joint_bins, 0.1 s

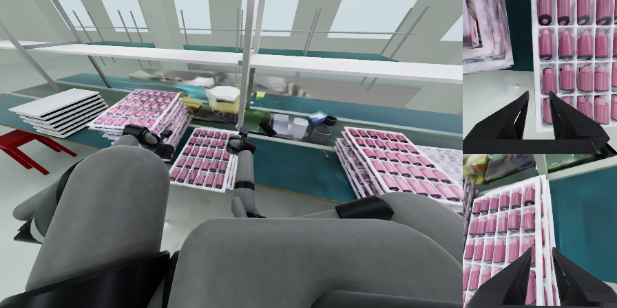R joints 25 -44 -21 -104 -19 58 18, 589 35 167, 67 8 -73, -19 -94 -28, 35. L joints -13 55 -4 -100 43 66 -18, 538 383 164, 40 -14 -90, -21 -98 6, 36. Torso joints 688. Base. Camera 64 59 672, 70 0 -72, 1 -100 0

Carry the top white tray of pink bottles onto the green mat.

128 128 128 128 128 128 128 100 128 128 128 128 128 128 128 102 128 131 126 129
